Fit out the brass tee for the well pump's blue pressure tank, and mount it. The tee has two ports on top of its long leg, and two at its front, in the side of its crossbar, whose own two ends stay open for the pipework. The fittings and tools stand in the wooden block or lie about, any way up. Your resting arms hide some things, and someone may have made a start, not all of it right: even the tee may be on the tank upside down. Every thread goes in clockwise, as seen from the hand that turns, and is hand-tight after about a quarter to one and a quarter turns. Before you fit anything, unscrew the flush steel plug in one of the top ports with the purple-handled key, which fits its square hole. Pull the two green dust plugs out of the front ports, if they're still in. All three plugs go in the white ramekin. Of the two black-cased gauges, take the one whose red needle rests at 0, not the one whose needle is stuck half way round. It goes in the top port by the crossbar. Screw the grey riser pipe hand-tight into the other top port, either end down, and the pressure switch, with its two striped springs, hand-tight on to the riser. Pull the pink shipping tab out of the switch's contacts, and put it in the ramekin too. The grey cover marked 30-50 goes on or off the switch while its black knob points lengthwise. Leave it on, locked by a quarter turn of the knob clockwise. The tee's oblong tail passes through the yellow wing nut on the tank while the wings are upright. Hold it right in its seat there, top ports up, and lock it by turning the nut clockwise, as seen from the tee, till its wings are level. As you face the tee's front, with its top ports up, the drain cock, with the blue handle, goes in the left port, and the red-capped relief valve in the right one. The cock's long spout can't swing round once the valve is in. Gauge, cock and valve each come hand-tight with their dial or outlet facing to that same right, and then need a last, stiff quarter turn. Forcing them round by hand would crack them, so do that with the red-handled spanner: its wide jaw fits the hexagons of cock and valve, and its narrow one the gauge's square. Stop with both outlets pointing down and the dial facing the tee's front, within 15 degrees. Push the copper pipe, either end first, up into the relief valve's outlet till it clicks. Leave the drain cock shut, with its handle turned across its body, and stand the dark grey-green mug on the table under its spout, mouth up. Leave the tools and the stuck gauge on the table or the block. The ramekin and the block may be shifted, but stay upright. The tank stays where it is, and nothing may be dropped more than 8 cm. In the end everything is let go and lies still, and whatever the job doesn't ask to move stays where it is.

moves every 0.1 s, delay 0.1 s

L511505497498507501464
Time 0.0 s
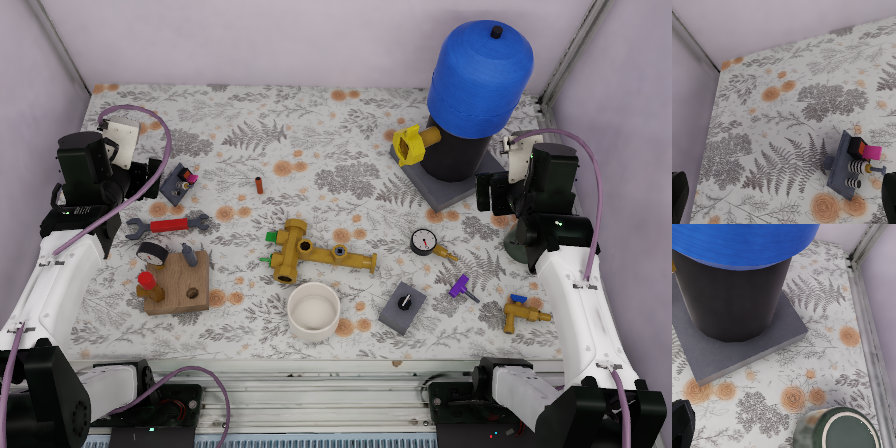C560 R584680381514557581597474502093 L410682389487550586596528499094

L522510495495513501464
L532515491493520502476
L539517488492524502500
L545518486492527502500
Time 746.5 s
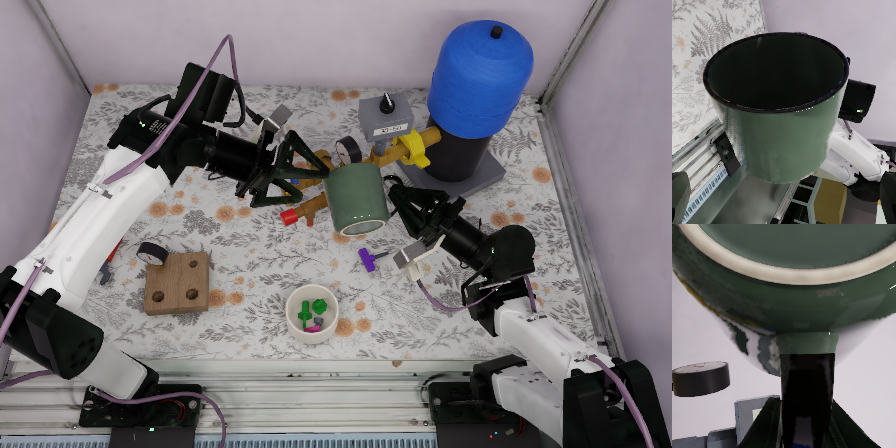C560 R526662361417477552515403481014 L495654356590544495543411487092

R505494507500506504490
R505494507499507504490
R505494507499507504490
R506495508499507504490
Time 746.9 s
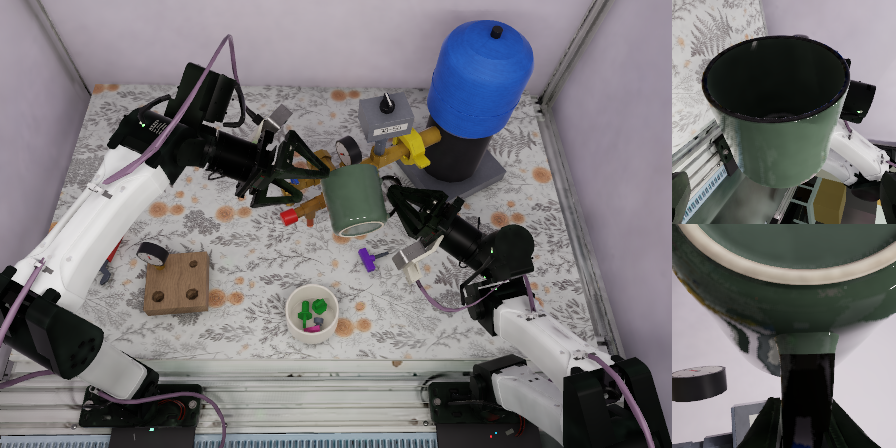C560 R525662361417477551514403480014 L495654356590544495543411487092

R507495509499507504490
R508496509499507503490
R506496507499505503490
R505498505499504502490
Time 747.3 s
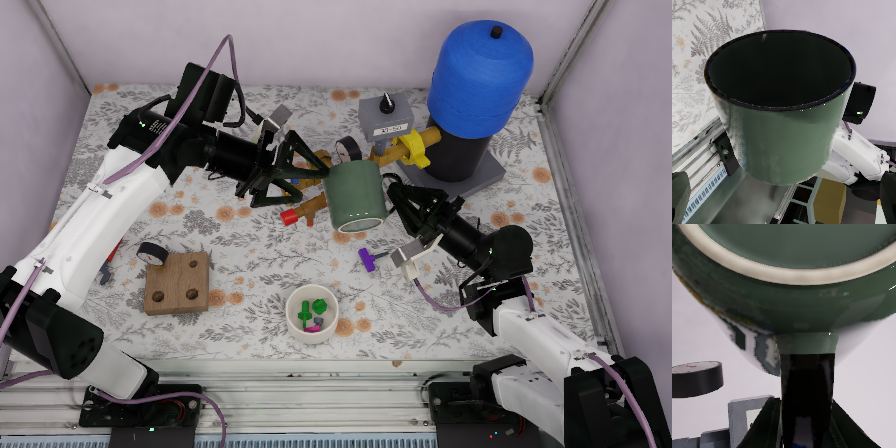C560 R526661362419476554515403479014 L495654356590544495543411487092

R503498502
hold
hold
hold
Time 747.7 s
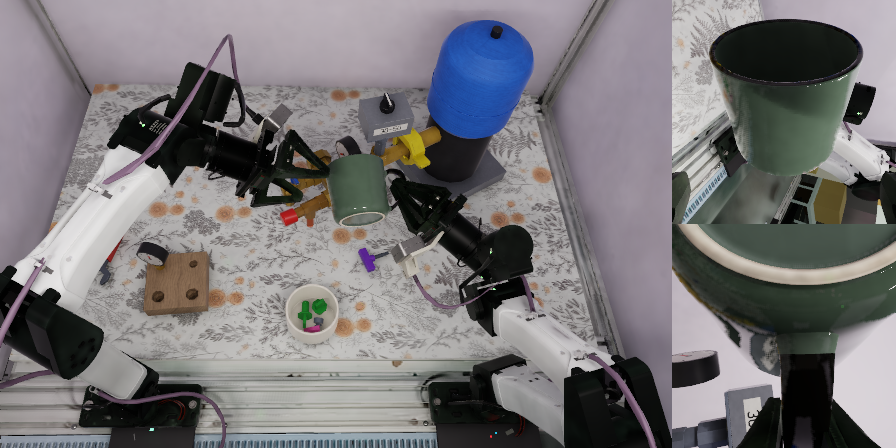C560 R527660363421475556516403479014 L495654356590544495543411486092

hold
R499502499
R499502500
R499502500
R499502500
R499502500
R499502500
R499502500
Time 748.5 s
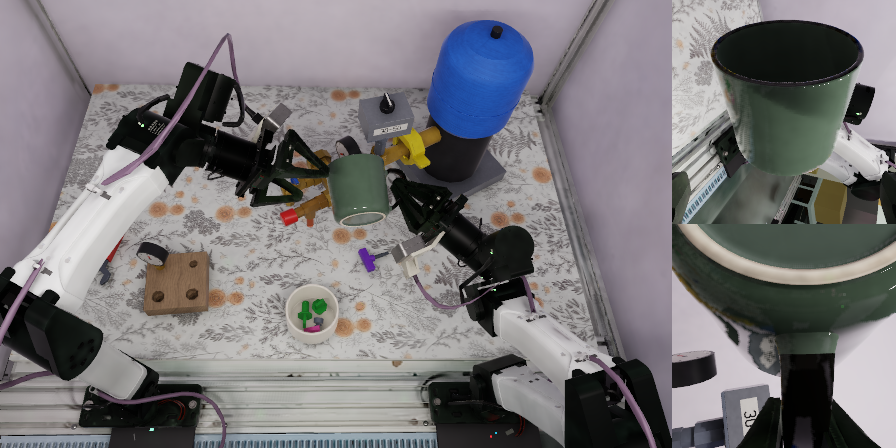C560 R527660363421474556516404479014 L495653356590543495542411486092

R499502500 L503502502500499502500
R499502500 L507502504500498502500
L511501506500497503500
L515500507500497502500
L518500507
L520500508
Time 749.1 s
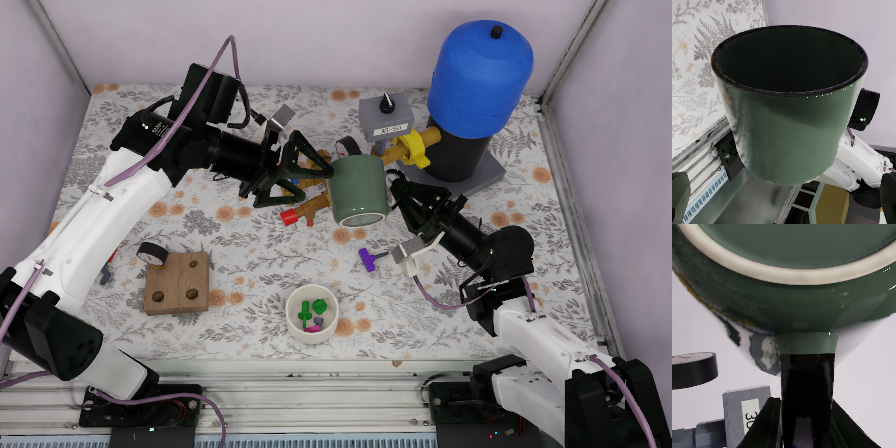C560 R527660363421475556516404479014 L497654356589545497545411487092

L520503509
L520506508
L515507508
L514509507
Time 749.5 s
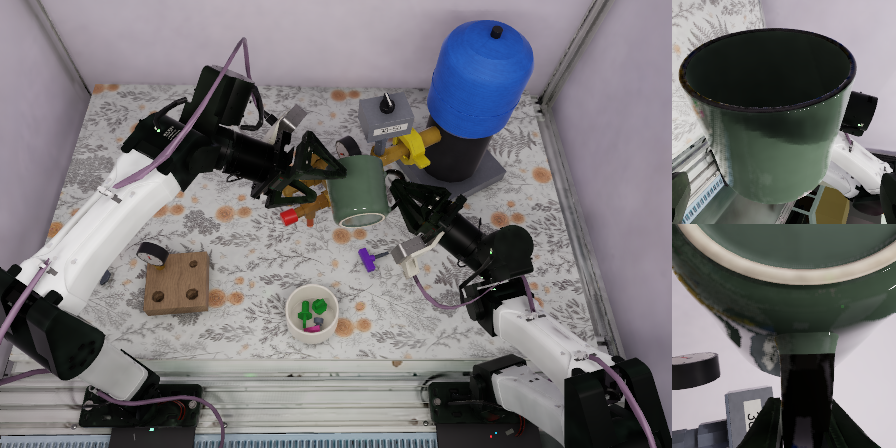C560 R527661363421475556516403480014 L501653356589545498544411486092

L513512507
L514515506
L512516505498500502500
L511516505497500503500
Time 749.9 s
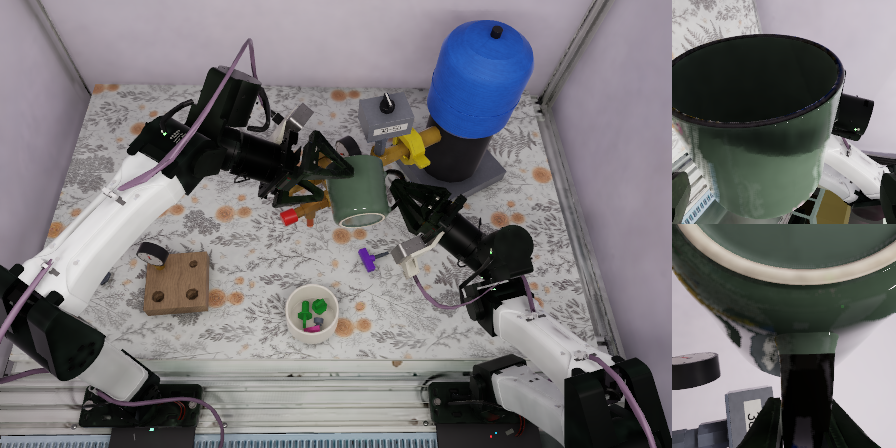C560 R527661363421475556516403480014 L504653356590544499544411485092

L511517505497501503500
L511517504497501503500
L510516504497501503500
L508513505498500502500
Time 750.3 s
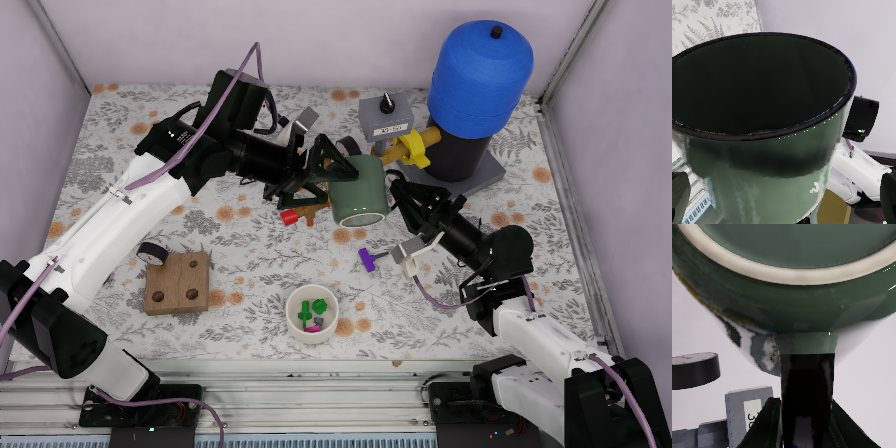C560 R527661363421475556516403480014 L505655356589545498544412486092

L506512505
L506512506
L505512505498500502500
L505513504498500502500
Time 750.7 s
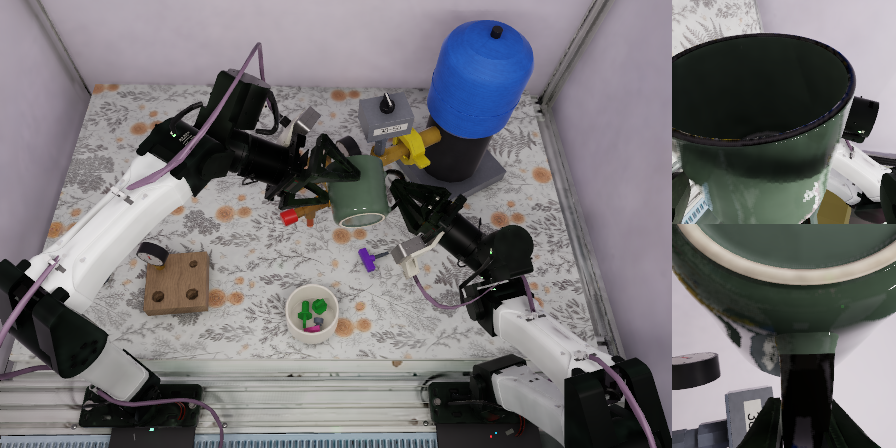C560 R527661363421475556516403480014 L506654356589545498544411485092

L505512504498500502500
L503509503
L502504501
hold
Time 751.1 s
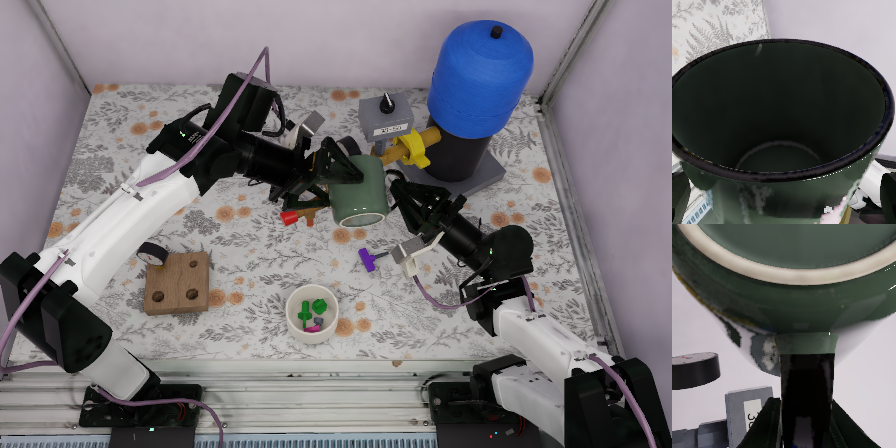C560 R527661363421475556516403480014 L507658357588547497546412487092

L500498499
L499498499
L499498499
L499498499
L499498499
L499498499
L499498499
L499498499
L499498499
L501499500500499500500
L502499502501498499500
L503500501
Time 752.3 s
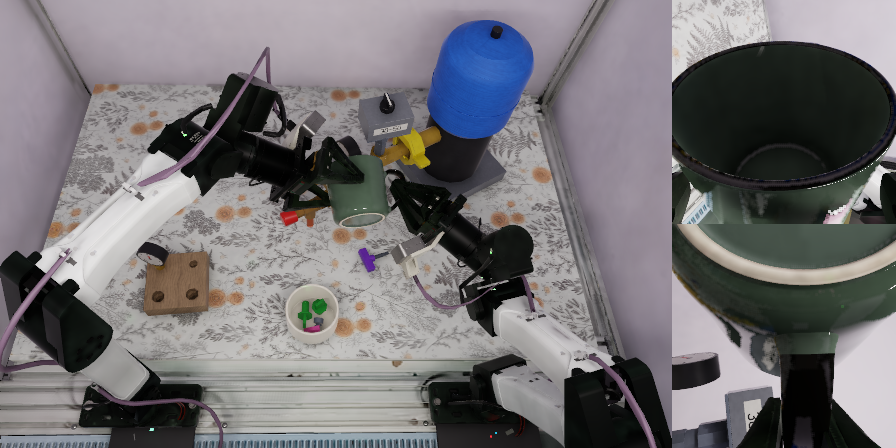C560 R527661363421475556516403480014 L507658357588547497546412487092

L504502500501497500500
L505501498
L505499498
L506498499
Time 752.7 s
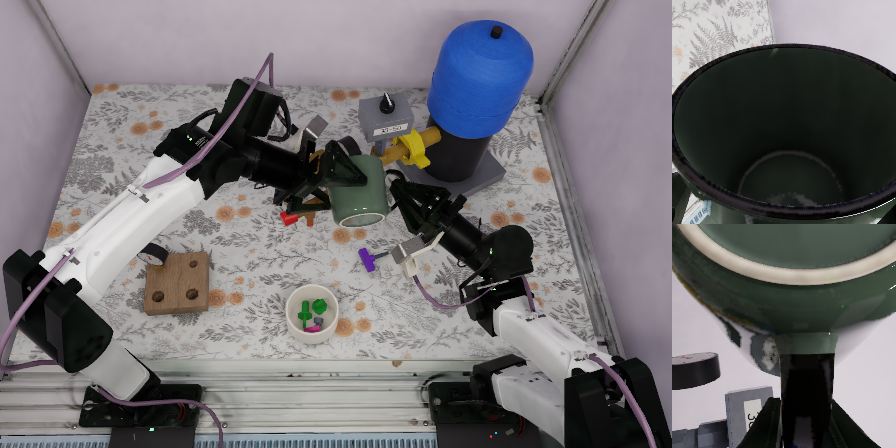C560 R527661363421475556516403480014 L509660357588547498547412489092

L506498500
L507499500
L507499500
L507500500
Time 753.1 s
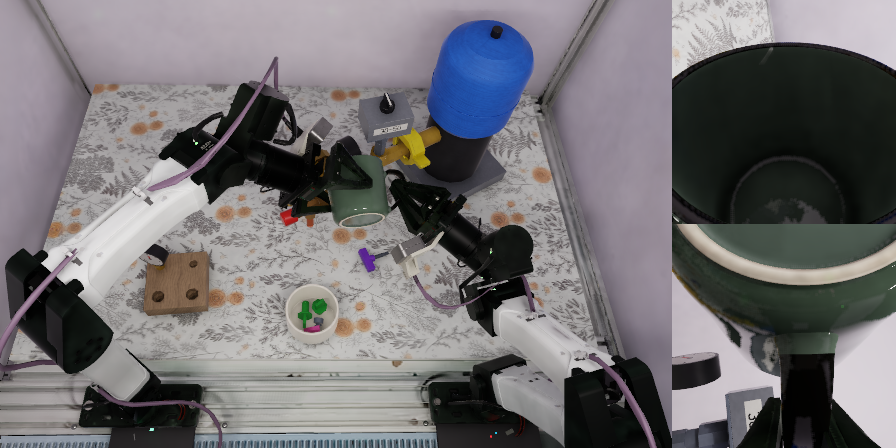C560 R526661363421475556516403480014 L510661357588547499547412489092

L506501500501500499500
L505502500
L503501501
L502501501
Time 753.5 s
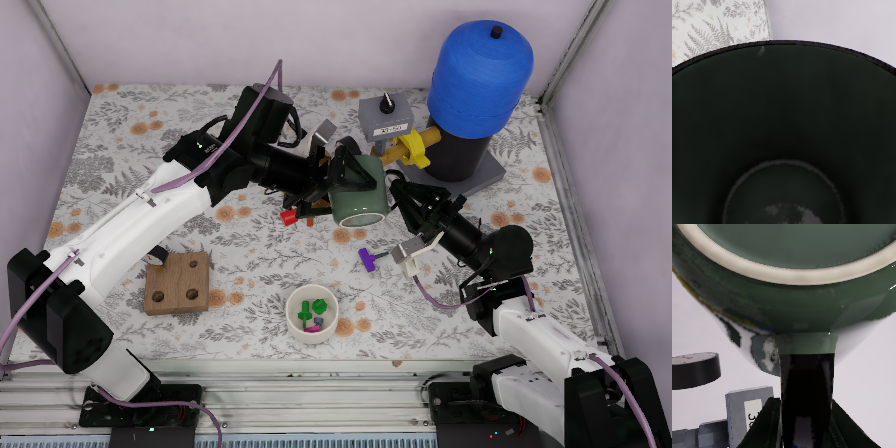C560 R526661363421475556516403480014 L512661356588547499547412488092

L502501501
L502501501
hold
hold
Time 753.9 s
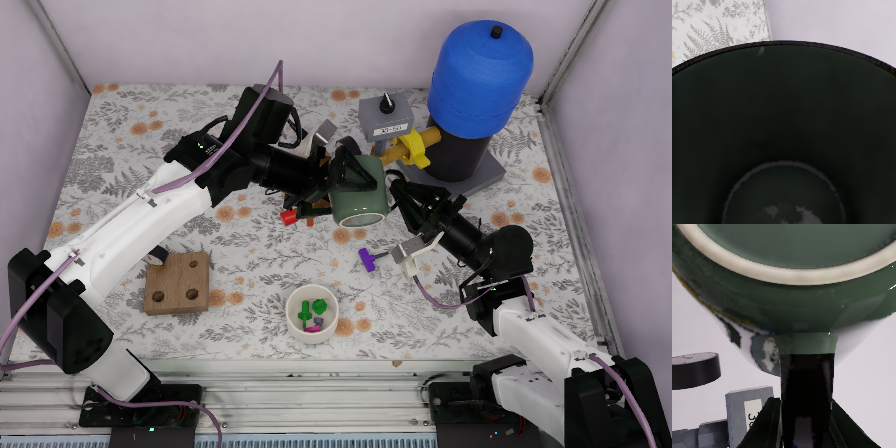C560 R526661363421475556516403480014 L512661356588547499546412488092

hold
hold
hold
hold
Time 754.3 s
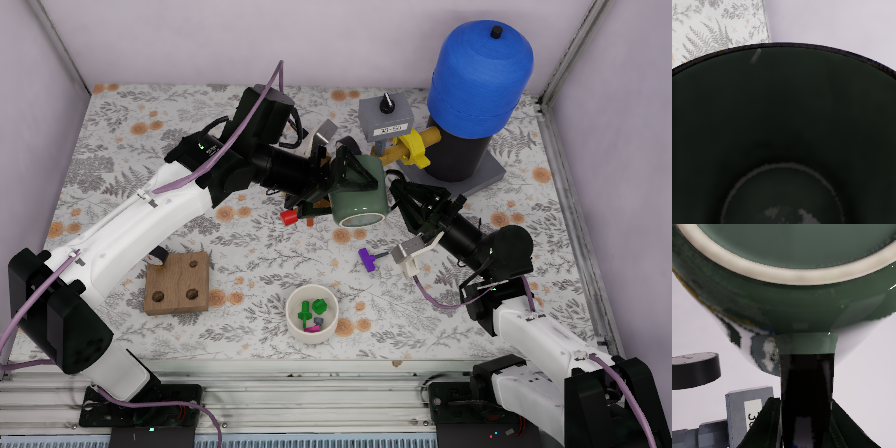C560 R526661363421475556516403480014 L512661356589546499546412488092

hold
L500501500500500500460
L500500500500500500460
L500500500499500500460
L500500500499500500460
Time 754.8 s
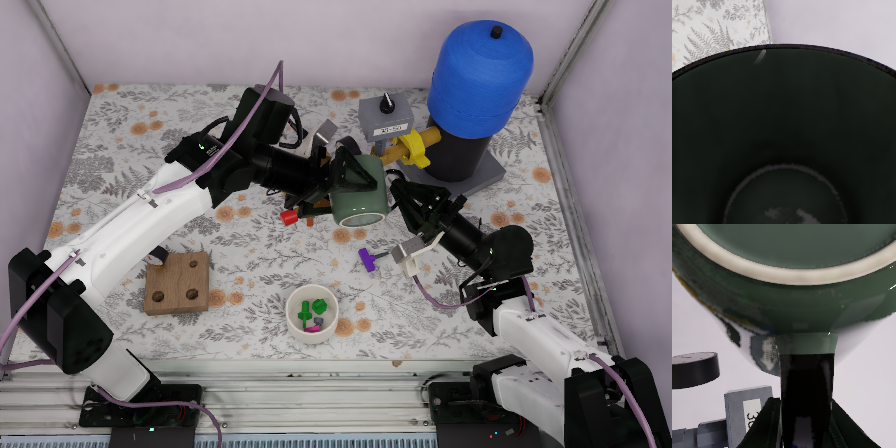C560 R527660363421475556516403479014 L512661356588547500546412488088

L500500500500500500460
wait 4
R500500500500500500530
R500500500500500500530
R500500500499500500527
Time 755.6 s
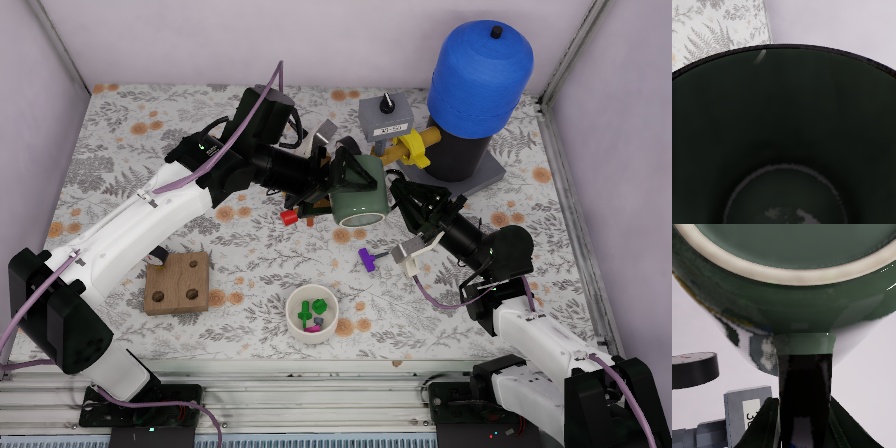C560 R527660363421474556517404478029 L512662356588547500547412488088

R499506501497500500500 L501496500
R499507501496500499500 L501495500
R499507501497500499500 L501495500
R499507501497500499500 L501495500
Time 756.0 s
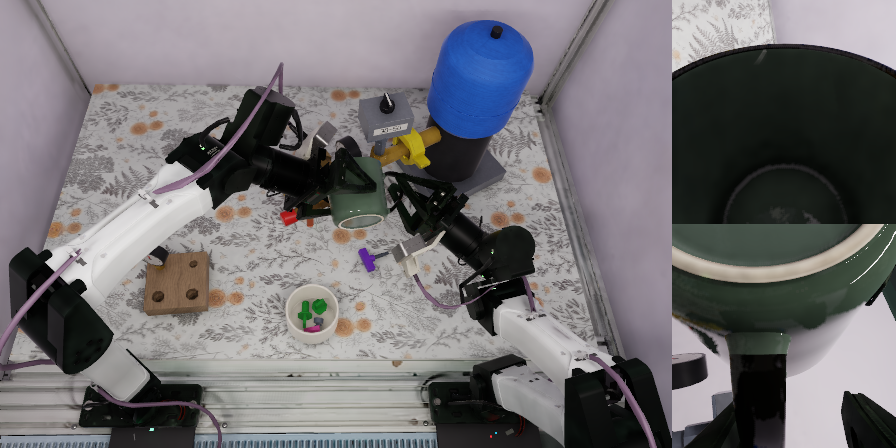C560 R527658363421473555517404477043 L512663356588548500548413489088

R504509495496498499500 L501495500
R508511489496496499500 L501495500
R516513484497497499500 L497502494498503502490
R522516480498497500500 L492510489496504505490
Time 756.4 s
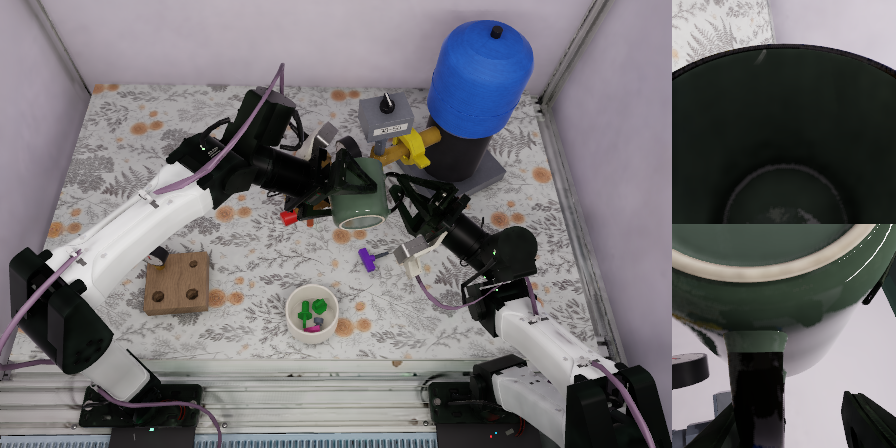C560 R528658362421473555517404478043 L512663356588548499547413488088

R525519478498498499500 L476513488494505510490
R524517478 L462514488493506513490
R516513481499497499500 L463511491494505512490
R509517484497496499500 L459500494496506509490
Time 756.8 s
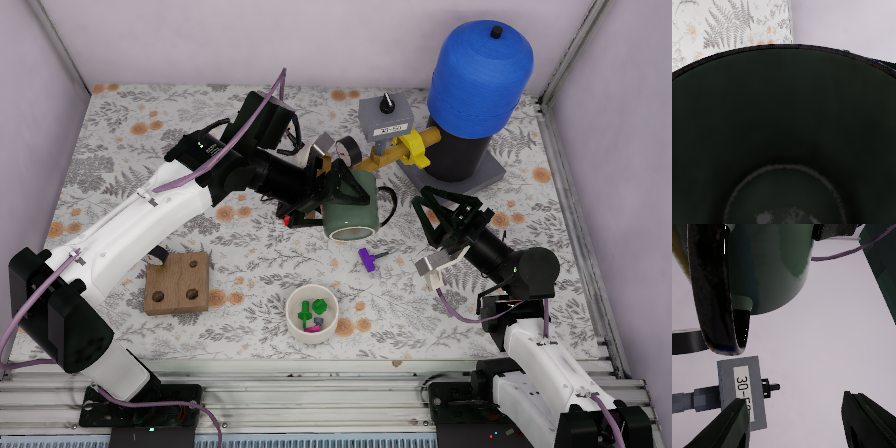C560 R537659357423472557517405476043 L507666353583555493554416492088

R506521487495496499500 L458492491497508506490
R507523490494497499500 L458488489498509505490
R506521493494498499500 L456483494500510502490
R501519495495497499500 L457480497502511500490
